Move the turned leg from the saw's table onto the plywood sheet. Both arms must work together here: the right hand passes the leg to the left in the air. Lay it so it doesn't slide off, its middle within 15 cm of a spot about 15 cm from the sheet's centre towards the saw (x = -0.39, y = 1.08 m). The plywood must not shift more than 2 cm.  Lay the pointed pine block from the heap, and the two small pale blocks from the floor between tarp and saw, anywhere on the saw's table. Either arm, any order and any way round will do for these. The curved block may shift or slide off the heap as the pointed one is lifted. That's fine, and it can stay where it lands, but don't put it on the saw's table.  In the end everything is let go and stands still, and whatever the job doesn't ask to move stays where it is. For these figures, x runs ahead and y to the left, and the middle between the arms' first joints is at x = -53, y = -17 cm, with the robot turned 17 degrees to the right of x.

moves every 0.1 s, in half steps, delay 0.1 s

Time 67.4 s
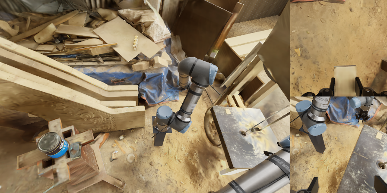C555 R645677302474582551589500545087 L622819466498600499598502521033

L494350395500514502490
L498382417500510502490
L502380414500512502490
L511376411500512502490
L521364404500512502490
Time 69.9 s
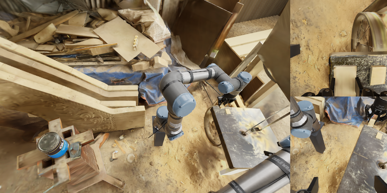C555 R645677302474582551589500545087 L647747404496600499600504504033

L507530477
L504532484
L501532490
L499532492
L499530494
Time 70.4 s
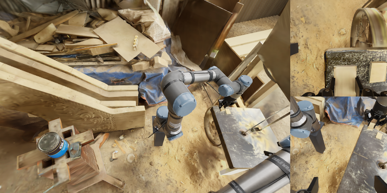C555 R645677302474582551589500545087 L649751401496600499600504504033

L498526496
L498524496
L498522496
L498520496
L498518496
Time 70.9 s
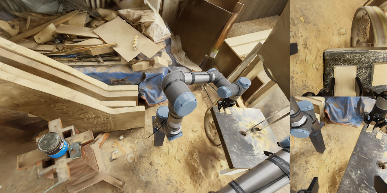C555 R645677302474582551589500545087 L649755401496600499600504504033

L498516496
L498514496
L498512498
L498510498
L498510498
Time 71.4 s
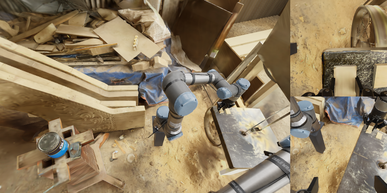C555 R645677302474582551589500545087 L649757400496600499600504504033

L498510498
L498510498
L498510496
L498510496
L498508496
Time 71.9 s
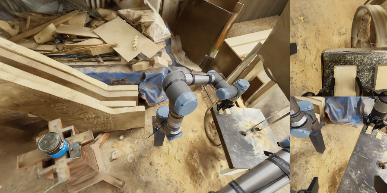C555 R645677302474582551589500545087 L648758400496600499600504504033

L498508498
L498508498
L498508498
L498508498
L498506498
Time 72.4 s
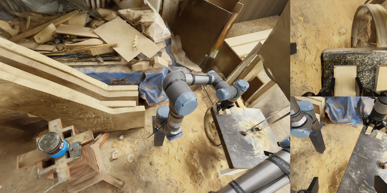C555 R645677302474582551589500545087 L648760400496600499600504504033

L500504498
L500504498
hold
hold
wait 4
L500498500500502500521
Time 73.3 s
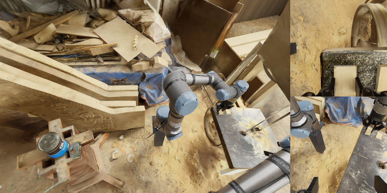C555 R645677302474582551589500545087 L648760400496600499600504504033

L500498500500502500521
L500498500500502500521
L500498500500500500521
L500498500500500500521
L500498500500500500505
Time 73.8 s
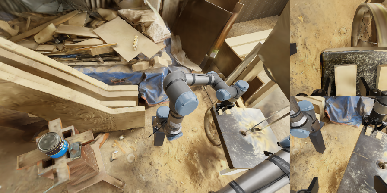C555 R645677302474582551589500545087 L648760400496600499600504503051

hold
hold
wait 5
L489460511504498502534
L478418519508496503534
L453392543518490504534
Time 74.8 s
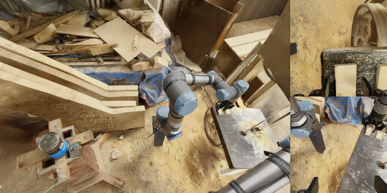C555 R645677302474582551589500545087 L648759400496600499600504503054

L430378564525484507534
L410378580531480508524
L394382592537478508508
L415412572529482508500
L412414576531482508500
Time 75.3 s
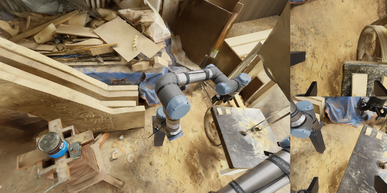C555 R645677302474582551589500545087 L638742409492599512599507511087

L408414580531482508500
L401406589535480508500
L392398596537478508500
L386394599539476509500
L410418576529482508500
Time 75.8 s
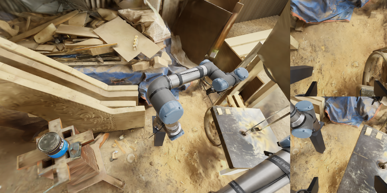C555 R645677302474582551589500545087 L622727423485594529597508524087

L410416578531482508500
L408414580531482508500
L399406587535480508500
L390398594537478510500
L386394597539476511500
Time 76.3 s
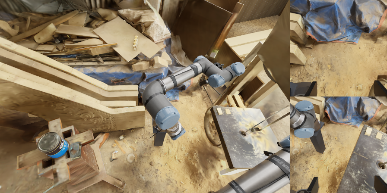C555 R645677302474582551589500545087 L610715434479588542594507533087

L410418576531482508500
L410416576531482508500
L408414578531482508500
L399404587535480508500
L390396594537478508500
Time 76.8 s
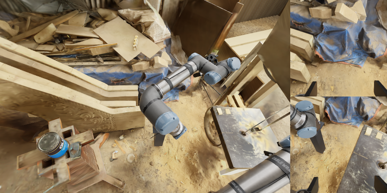C555 R645677302474582551589500545087 L595701446471579554590504543087

L413418574529482508500
L438442551520486504500
L464468528512492503500
L482484514506496503500
L491492507
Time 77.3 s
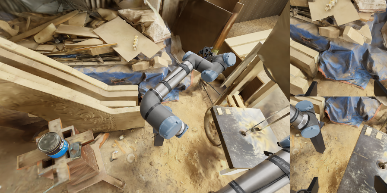C555 R645677302474582551589500545087 L584690456464570561586500551087

L496496504
hold
hold
hold
hold
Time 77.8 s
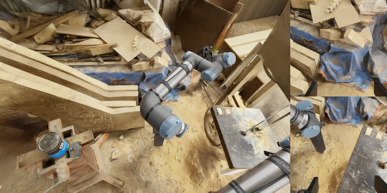C555 R645677302474582551589500545087 L583689457463569562586500551087

hold
L505502505
L512498520500498500500
L525496541500496500500
L538492571500492500500
L552492605502488500500
L566494641502486500500
L576502674504482500500
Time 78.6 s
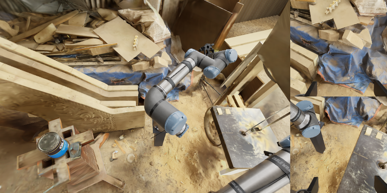C555 R645677302474582551589500545087 L587689464461569561584500554087

L582516707504480500500
L585534738504478502500
L566532693504482502500
L561552713504482502500
L555576734504480502500
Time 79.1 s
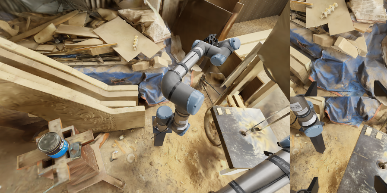C555 R645677302474582551589500545087 L599691493455567558579500562087

L542566690502484500500
L536592722502480500500
L525622745502478502500
L517604699502482502500
L505638726504480502500
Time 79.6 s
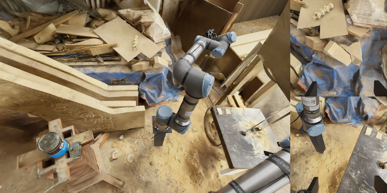C555 R645677302474582551589500545087 L605702525449566554572499569087

L491670743504478502500
L489644696504482502500
L473678712504480502500
L476636654502484502500
L459672672502482502500
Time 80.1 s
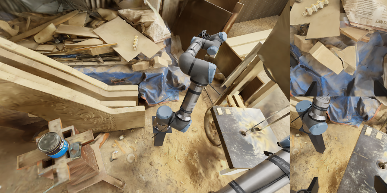C555 R645677302474582551589500545087 L605724558443565550565499576087

L440708684502480502500
L448674649502484502500
L431706657502482502500
L416726651502480502500
L430684619502484502500
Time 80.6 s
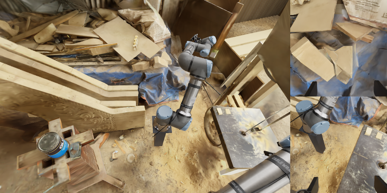C555 R645677302474582551589500545087 L598750582438564545558499582087

L416702615502484502500
L409710604502484502500
L402722597502484502500
L421676573502486502500
L422668561502488500500
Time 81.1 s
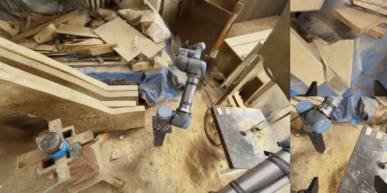C555 R645677302474582551589500545087 L584784601433562540550498587087

L428650548502488500500
L435634539502490500500
L446606528500492500500
L464574518
L479544510
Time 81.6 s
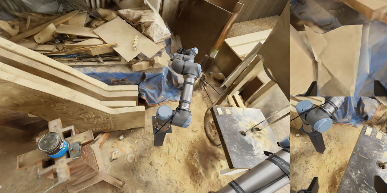C555 R645677302474582551589500545087 L574803607431562537545498589087

L489526505
L494514501
L496508500
L498506500
L498506500
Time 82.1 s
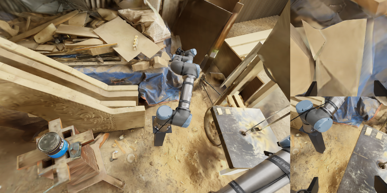C555 R645677302474582551589500545087 L573806608431562536545498589087

L500504500
hold
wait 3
L490504501
L479508504
L471512507
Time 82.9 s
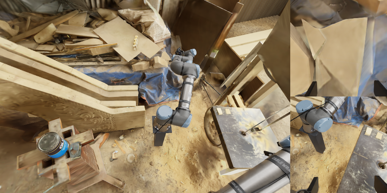C555 R645677302474582551589500545087 L572806608431562536545498589087

L467516506
L471516507
L473516507
L477518507
L481516508
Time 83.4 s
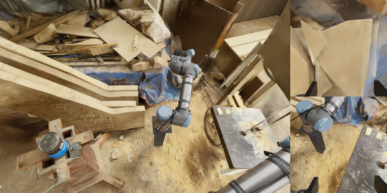C555 R645677302474582551589500545087 L568809609431562536545498589087

L485514506
L487510507
L490506501
L490504497
L491502493
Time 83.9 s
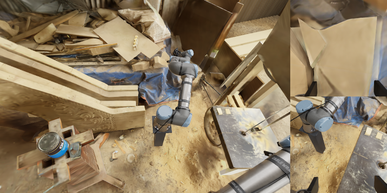C555 R645677302474582551589500545087 L566810610431562536545498589087

L491504491
L491498489
L491496489
L493494491
L495496495
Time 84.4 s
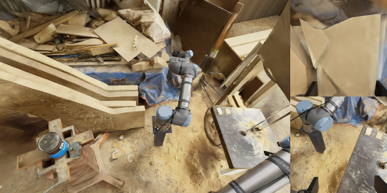C555 R645677302474582551589500545087 L565812608431562536545498589087

L494496499
L496498504
L493498505
L493500505
L493502505
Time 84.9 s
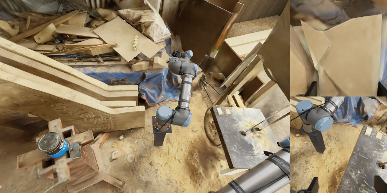C555 R645677302474582551589500545087 L564811608431562536545498589087

L493504505
L496504504
L496504504
L496504504
L494504503
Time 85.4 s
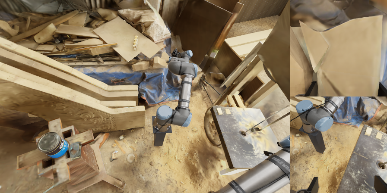C555 R645677302474582551589500545087 L564812609431562536545498589087

L494504503
L494504503
L494504503
L494504503
L494506503
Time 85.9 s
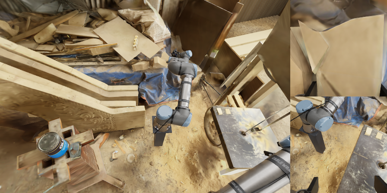C555 R645677302474582551589500545087 L563813609431562536545498589087

L496504504502500500460
L496502502502500500460
L498502502502500500460
hold
L498502500500500502460
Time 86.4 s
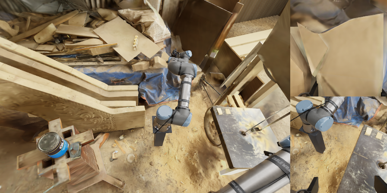C555 R645677302474582551589500545087 L562813610431562537545497589079

L498502500500500502460
L498500500500500502460
hold
hold
hold
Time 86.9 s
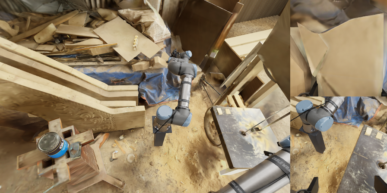C555 R645677302474582551589500545087 L562813610430561537545497589080

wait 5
L511458493
L522416488
L550384472
L575360461
L586354438498502498490
L569386446
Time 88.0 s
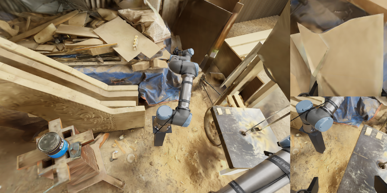C555 R645677302474582551589500545087 L568801606430562536545498589080

L564386433498504496490
L545390413497508494490
L531384391495512493490
L515382371491516491490
L506406396493514493490
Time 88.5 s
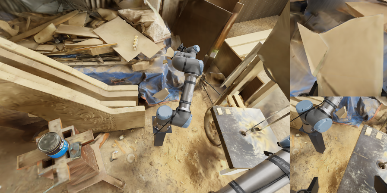C555 R645677302474582551589500545087 L575786596432564537547499588080

L499408387493516491490
L494408382491516491490
L489400368491518489490
L487392357489520489490
L489414388493516491490
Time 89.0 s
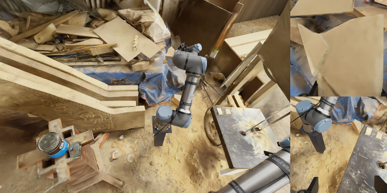C555 R645677302474582551589500545087 L574771576439569539555501583080

L486414383493516491490
L486412380491516491490
L484404367491518489490
L483396357489520489490
L487418386491516491490
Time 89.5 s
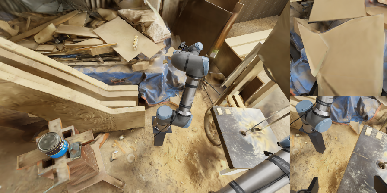C555 R645677302474582551589500545087 L572759560445573541562502579080

L488416382491516491490
L486414378491516491490
L486404365489518489490
L483396355489520489490
L487418386491516491490
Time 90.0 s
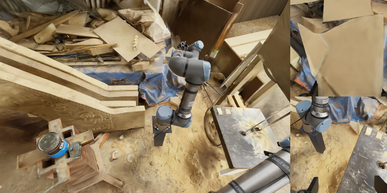C555 R645677302474582551589500545087 L570744539454578541569503572080

L486416382491516491490
L486414378491516491490
L484406365491518489490
L483398355489520489490
L487420386491516491490
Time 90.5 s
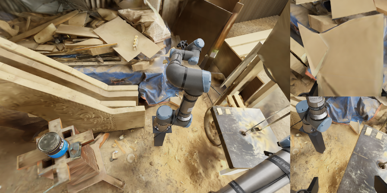C555 R645677302474582551589500545087 L568733523460582541575503566080

L488418382491516491490
L486416378491516491490
L486408365491518489490
L483400353489520489490
L488420384491516491490
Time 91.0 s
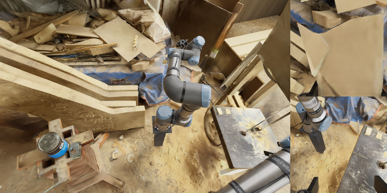C555 R645677302474582551589500545087 L565718502469586540581502558080

L486418380491516491490
L486416378491516491490
L486404365491518489490
L489422392493514491490
L493444423495510493490
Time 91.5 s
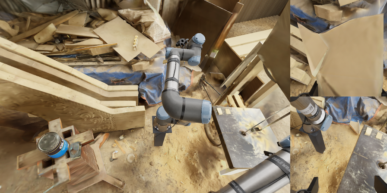C555 R645677302474582551589500545087 L563706484477590537586501551080

L495466453496506496490
L499482476
L500490486
L501494492
L500496496
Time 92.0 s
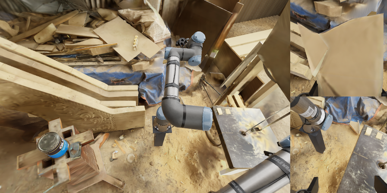C555 R645677302474582551589500545087 L562702479479591536587500549080

hold
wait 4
L510504501502504500490
L538516501502516500490
L583536498502534498490
L636558488502556496490
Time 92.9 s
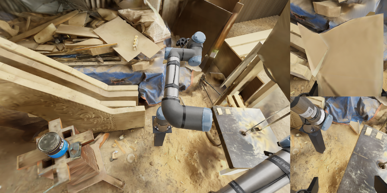C555 R645677302474582551589500545087 L564702478480591538588500547080

L691582470503580494490
L741602440505602495490
L698584443505584495490
L724596408507598495490
L742606364507610493490
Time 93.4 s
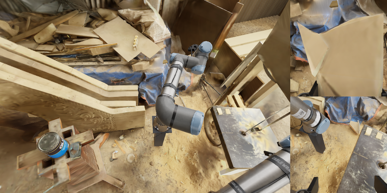C555 R645677302474582551589500545087 L591713474499590544599497510080

L695586380507590495490
L713598332509604493490
L653572367507578495490
L669586315509594493490
L671596264511610491490
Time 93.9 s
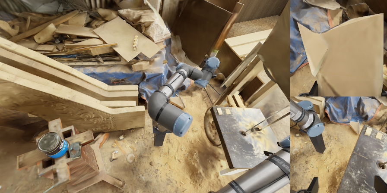C555 R645677302474582551589500545087 L624727453525587541590494457080

L635578296509592493490
L628586253511604491490
L585562313507576493490
L577568276509588491490
L560570247511594489490
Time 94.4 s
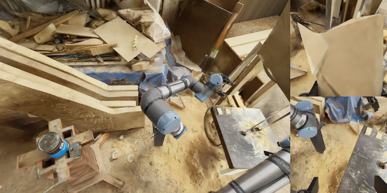C555 R645677302474582551589500545087 L642738424545584529562494422080

L543558292509576491490
L526558278509580489490
L507552287509576489490
L497548302507570489490
L491538340507556491490
